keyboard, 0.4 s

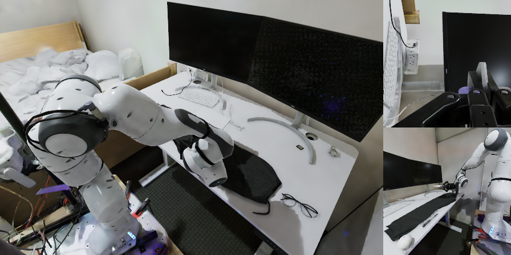R 12 576 715, -23 -6 97, 1 -100 -6, 7. Camera 773, 0 66 75, 100 0 0

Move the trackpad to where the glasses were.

> d40 f8 s43 e2 x7
